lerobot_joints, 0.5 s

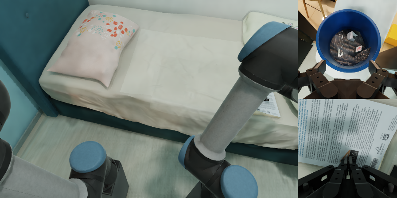R joints -214 -65 111 -137 -90 41, 531 -453 35, 0 -1 -100, -97 -25 0, 1. L joints -80 -77 72 -110 -84 -12, -266 897 442, -16 39 -91, 92 38 0, 85. Camera -194 1 864, 59 11 -80, 19 -98 0
{"right_j1.pos": -214.4, "right_j2.pos": -64.7, "right_j3.pos": 111.3, "right_j4.pos": -137.0, "right_j5.pos": -90.2, "right_j6.pos": 40.7, "right_grip.pos": 1, "left_j1.pos": -80.5, "left_j2.pos": -76.6, "left_j3.pos": 72.3, "left_j4.pos": -110.1, "left_j5.pos": -84.2, "left_j6.pos": -12.1, "left_grip.pos": 100}

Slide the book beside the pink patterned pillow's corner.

{"right_j1.pos": -214.5, "right_j2.pos": -65.1, "right_j3.pos": 111.1, "right_j4.pos": -136.8, "right_j5.pos": -90.2, "right_j6.pos": 40.7, "right_grip.pos": 0, "left_j1.pos": -80.5, "left_j2.pos": -76.6, "left_j3.pos": 72.3, "left_j4.pos": -110.1, "left_j5.pos": -84.2, "left_j6.pos": -12.1, "left_grip.pos": 100}
